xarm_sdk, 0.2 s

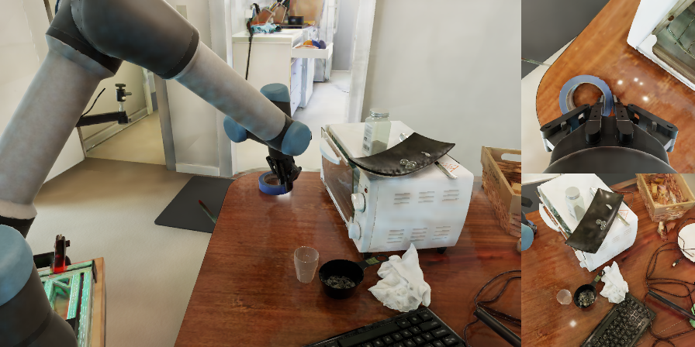R 615 386 31, 15 6 -99, 34 -94 0, 16. Camera 231 -472 542, 30 84 -45, 94 -34 -1
arm.set_servo_cartesian([615.1, 385.7, 31.1, -180.0, -9.5, 19.9])
arm.set_gripper_position(157)

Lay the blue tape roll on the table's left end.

arm.set_servo_cartesian([615.2, 385.7, 35.0, -180.0, -9.5, 19.9])
arm.set_gripper_position(497)
